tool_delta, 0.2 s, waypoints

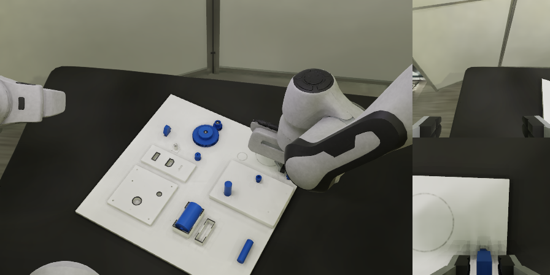R 185 926 625, -1 100 0, 89 1 -45, 25. L -359 746 678, 7 71 70, 100 0 -9, 76. Camera 955, 0 79 61, 100 0 0

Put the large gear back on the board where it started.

R499501490500500500499 L500500500500500500502
